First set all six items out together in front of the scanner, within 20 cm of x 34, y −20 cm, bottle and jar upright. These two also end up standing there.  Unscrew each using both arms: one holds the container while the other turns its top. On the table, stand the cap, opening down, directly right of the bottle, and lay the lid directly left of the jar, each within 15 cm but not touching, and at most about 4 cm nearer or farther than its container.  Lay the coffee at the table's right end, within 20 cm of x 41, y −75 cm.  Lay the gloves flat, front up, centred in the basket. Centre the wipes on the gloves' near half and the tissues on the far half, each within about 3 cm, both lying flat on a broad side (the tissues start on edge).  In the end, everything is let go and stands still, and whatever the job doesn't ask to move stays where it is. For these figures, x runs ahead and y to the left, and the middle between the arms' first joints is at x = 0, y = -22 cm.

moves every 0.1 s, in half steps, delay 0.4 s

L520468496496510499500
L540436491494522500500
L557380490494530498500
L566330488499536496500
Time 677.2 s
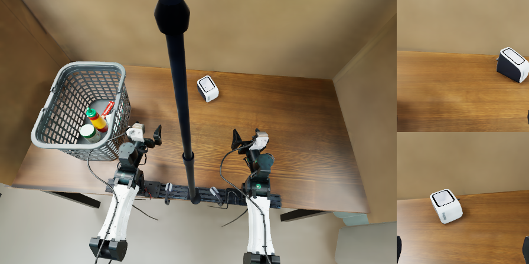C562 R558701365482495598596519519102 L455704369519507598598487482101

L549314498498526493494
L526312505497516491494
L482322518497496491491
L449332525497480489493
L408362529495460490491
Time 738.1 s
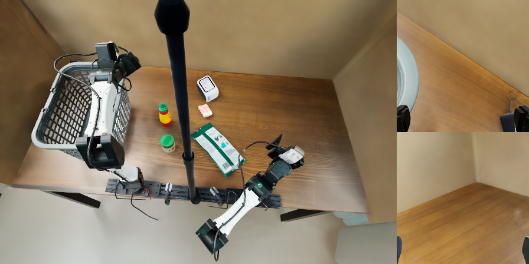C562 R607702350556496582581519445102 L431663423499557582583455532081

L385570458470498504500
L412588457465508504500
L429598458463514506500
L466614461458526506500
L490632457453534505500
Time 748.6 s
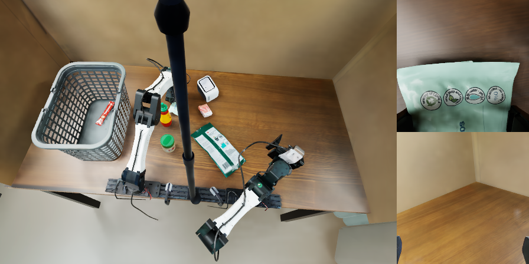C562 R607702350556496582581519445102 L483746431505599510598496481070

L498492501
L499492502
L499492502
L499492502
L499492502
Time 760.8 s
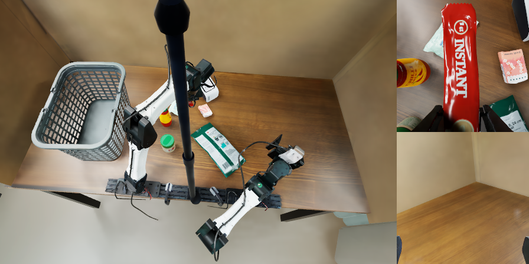C562 R607702350556496582581519445102 L503697403481590540595506530024

L612576516529492502500
L612578516532492499500
L606578515532492497500
L604578514533492493500
L577570514529492494500
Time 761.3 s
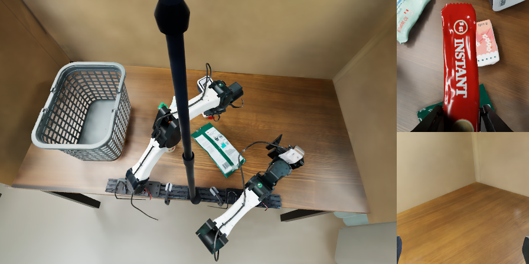C562 R607702350556496582581519445102 L525716400476588542595512529024

L551560517526490497500
L522542523521492500500
L510532528519492499500
L499524525516494503500
L489530517512496510500
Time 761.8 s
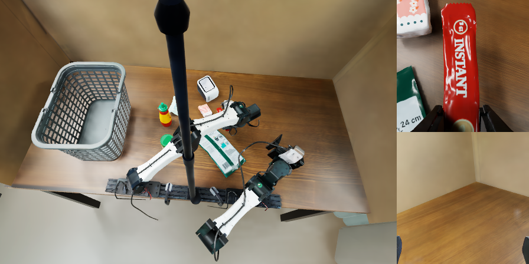C562 R607702350556496582581519445102 L546737397478584550595506531024

L487526515509496511500
L487518515509498511500
L489510516510498509500
L491502516510498507500
L491502516510498507500
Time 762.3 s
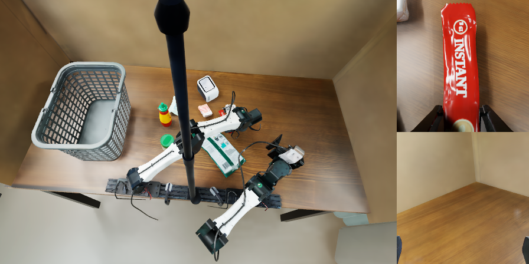C562 R607702350556496582581519445102 L550744398480582553594501534024

L491502516510498507500
L494502515508498507500
L497500512507498504500
L502496509
L501492504
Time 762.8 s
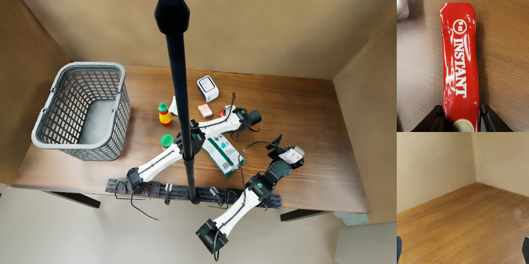C562 R607702350556496582581519445102 L549745398478581554594503534024

L501492502
L502494501
L502494501
L504494501
hold
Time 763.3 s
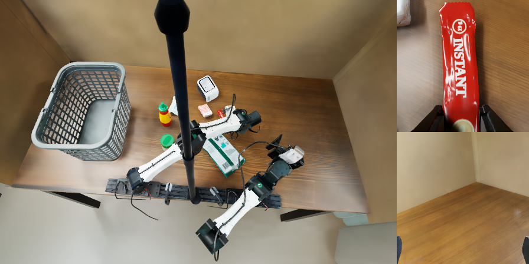C562 R607702350556496582581519445102 L548746400475579556594504535024

hold
hold
hold
L500500500500502500526
L500500500500502500526
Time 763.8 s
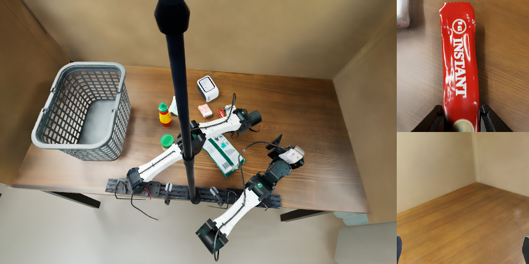C562 R607702350556496582581519445102 L549745400476579557593503535024

L497500497498502501514
L496500499
hold
hold
hold
L502494499
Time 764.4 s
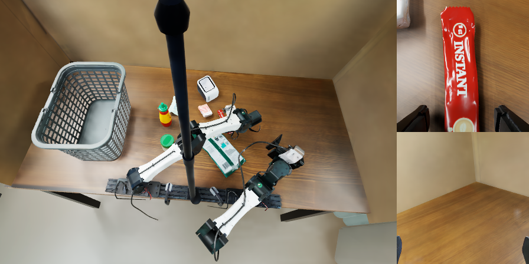C562 R607702350556496582581519445102 L549745400476579557593503535049

L502492499
L504492501
L502490501
L504488501
L504488499
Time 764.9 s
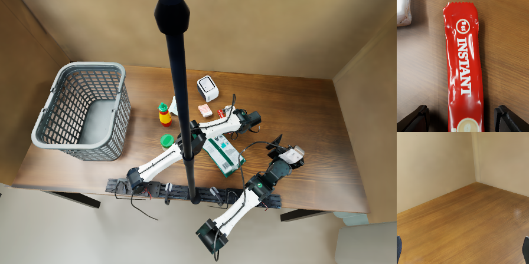C562 R607702350556496582581519445102 L548746400475579556594505535049

L504488499
L504488501
L507452490504500495500
L511416478504502495500
R472510525497484503500 L471398464490504499500
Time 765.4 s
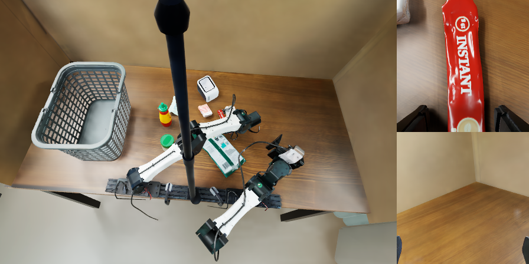C562 R607702350556496582581519445102 L548747400475579556594505534049

R445520553492468506500 L441394453475508499500
R409532575487452509500 L396412442462508503511
R393542579483446509500 L372440439453510505511
R379542571482446505500 L354468442452506500512
R373546563479448502500 L351482439451506496507
R367548548480450498500 L359482433456506487510
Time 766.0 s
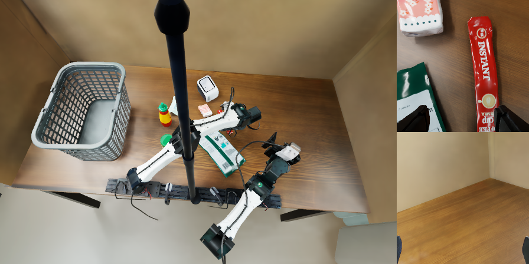C562 R600703356545499589588520456102 L542730393477583551595508531051

R368552536479454494500 L366476431462506480507
R365548520482456490496 L369476428471504473510
R364552510483456487500 L369480428476502468507
R366548496487458486500 L372486427485498466500
R367550484488458484500 L375490428492496464500
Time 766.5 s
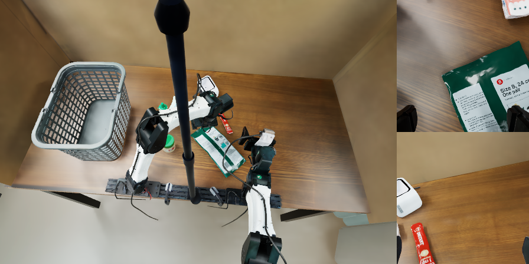C562 R569712371500512599598520497102 L510718382480594527595513527070

R367548469492460483500 L405512441496496472500
R367544463497460482500 L431530452498498479500
R369540455499462481500 L469538470493502489500
R372536452501464482500 L491532483489504495500
R367522455508468486500 L506522495490504497500
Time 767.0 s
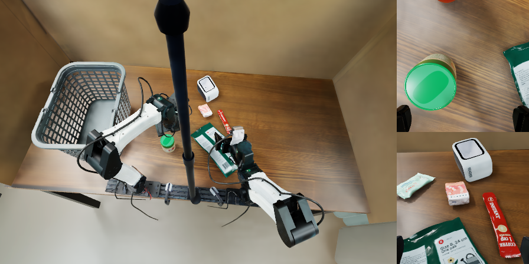C562 R535721371463522590593516534099 L479709369501598521594492533078

R365516456511470491500 L503520497492502500500
R372520460513478491500 L503520497491502502500
R379518464512482495500 L501518496491500502500
R406522485512492495500 L501516498493500502500
R431526500509498497500 L501514498493500502500
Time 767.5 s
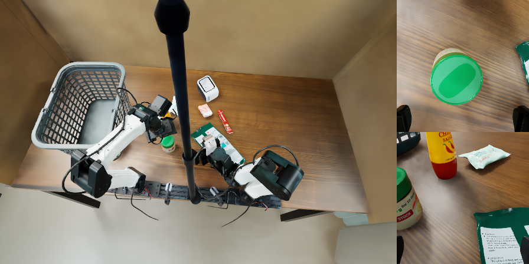C562 R503730359437528573577508563099 L472711364509597523593484533078

R466520509507502496500 L500510500
R486510506505502497500 L500504500
R496498505
R496496505
R495496503
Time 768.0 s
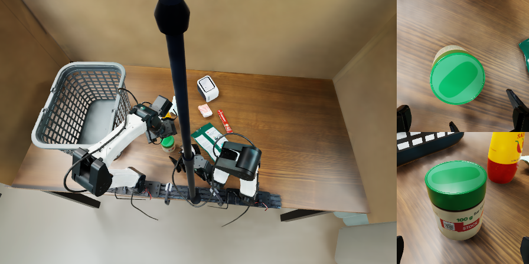C562 R481736353429526565568503573099 L473713364509598520593485533078

R495496503
R497498503
hold
hold
hold
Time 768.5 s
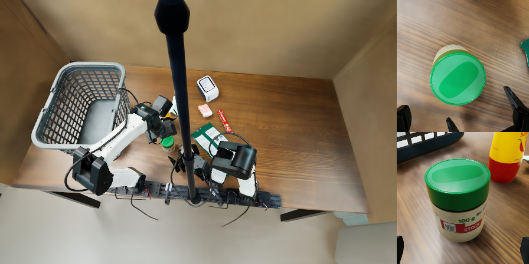C562 R480737353429525566569502573099 L473713364509598519593485533078

hold
R480514513506500508500 L503522505487500509500
R459530527514500515500 L503544509472500517500
R456544537511500505494 L505554512467500519500
R465542540507500498494 L509544517475500514500
R472512540 L509530517488500507500
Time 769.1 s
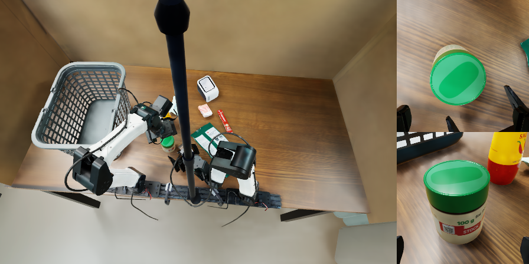C562 R479736354429523567569502572099 L473714364508598518593486533078

R475506534503500503500 L508524515
R488508519 L507516512
R495510509 L505516512
R503510505 L499514502
R503508505 L497512497
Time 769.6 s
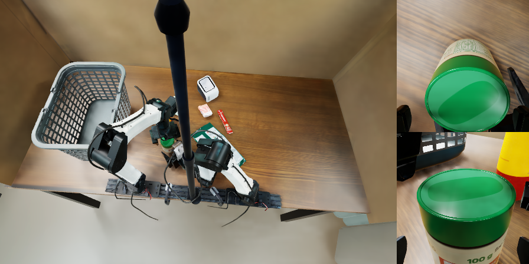C562 R470740361429513569570501572093 L473727365496600497594505534078

R505508506 L497506497
R505508506 L498506499
R503508503 L498506499
R502506499 L499506498
R501504498 L497504497
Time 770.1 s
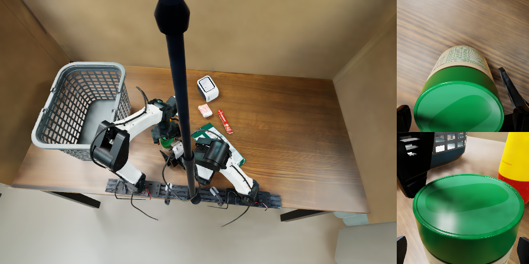C562 R468741362429512569570501572093 L474729366497600499594503534078

hold
hold
hold
hold
R502500501501500498462
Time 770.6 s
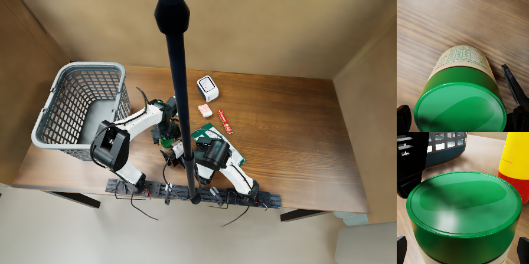C562 R469741363428512568569501573093 L474729366497600498594504534078

R502500501500500500462
R502500501500500500482 L500500500500500500475
R501498498500500500489 L500500500500500500475
R501498498500500500489 L502500501500458500488
R501498498500500500489 L502500501500416500489
L502500501500380500489
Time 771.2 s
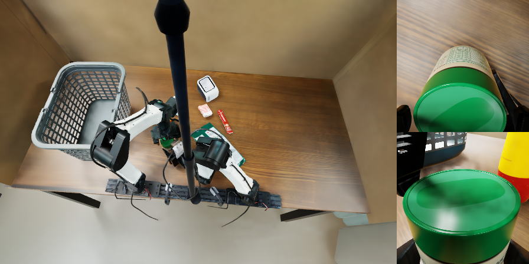C562 R469742363428513568569501572067 L474730366496600498594504534072

L502500501500358500489
L500500500500348500490
L500500500500346500490
L500500500500388500490
L502500501500428500490
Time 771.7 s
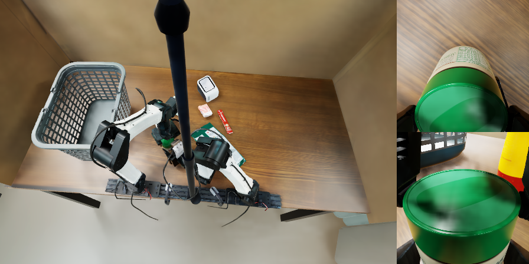C562 R469742363428513568569501572067 L472730367496600497578504562065

L502500501500462500514
L500500500502478501513
L501500498500528500509
L501500498500574500500
L502498499500614500500
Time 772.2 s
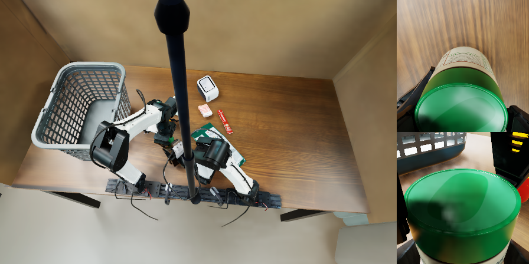C562 R469742363428513568569501572067 L469730367497600496521505598067

L502498499500634500500
L502498499500644500500
L502498501500648500500
L504498501500610500500
L503498503500572500500
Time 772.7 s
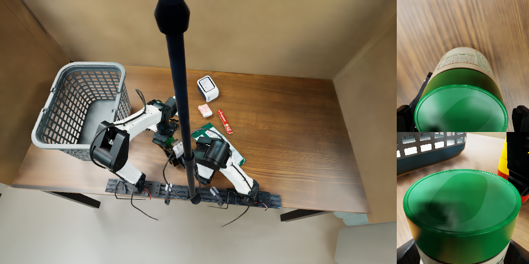C562 R469742363428513568569501573067 L470730368497600496547505588077

L503496503501538498476
L505496504501520498476
L503496503502472501487
L504496501500426500488
L502496501500388500488
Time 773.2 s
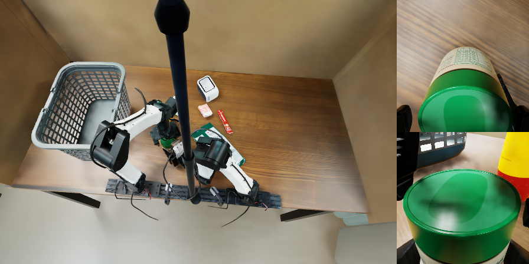C562 R469742363428513568569501573067 L473730366497600498591504541072

L502496501499368502490
L502496501500358500490
L502496501502352501490
L502492501500390500490
L502490501500428500490
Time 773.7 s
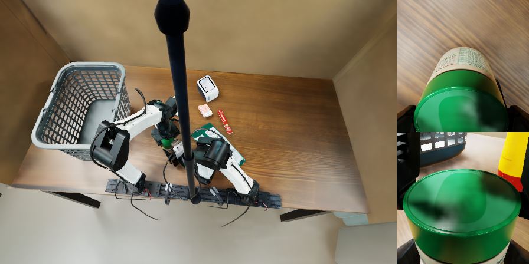C562 R469742363428513568569501573067 L472730367497600497576504565066

L502484501500458500490
L502474501500474500490
L503464503500484500490
L505454506502490499490
L505464506502494499490
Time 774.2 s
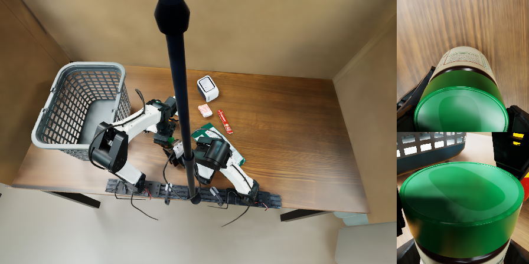C562 R469742363428513568569501572067 L469729367498600496522504597066

L505476506503494497490
L506480508505496497490
L506480508505496497490
L506480508505496497490
L506480508505496497490
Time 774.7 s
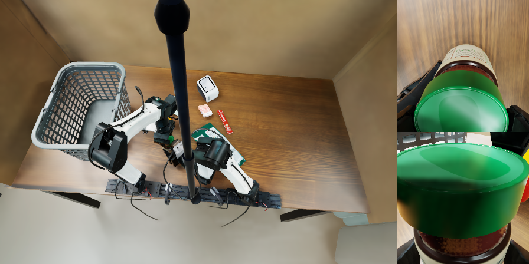C562 R469742362428513568569501573067 L468725367497600494515506599066

L508484509505496497490
L505488506
L501492502
L502494501
L502496501
hold
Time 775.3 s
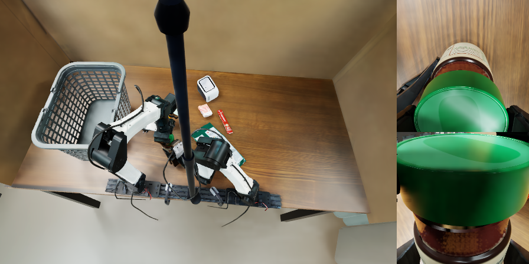C562 R469742362428513568569501573067 L468724368498600495513505599066

hold
hold
R500500500500500500522 L477490514507510504490
R502500501500500500522 L455482526512520508490
R520482481495500496514 L419474543520538518490
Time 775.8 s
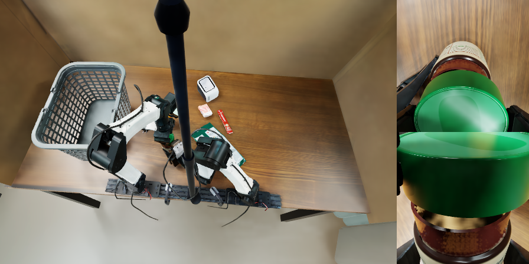C562 R469742362428513568569501573067 L468723368498600496512504599066

R540462462490500491500 L392472554523552528490
R558428451487500496500 L382508540514566529490
R561402449484500506500 L382542526502576528490
R543388494481496530500 L412588487483562514490
R524378538481494551500 L445618453469546499490
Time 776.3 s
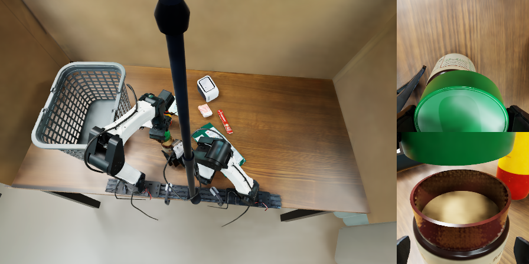C562 R471742361429518568569500573087 L462719372496600502519498598066

R508404578482482547500 L477616445470526489490
R497426589483470535500 L494606448471514485490
R474466595495458515507 L501586461479508487490
R462502595505448497507 L503574470483506493490
R456568577509446478505 L500564473487506496490
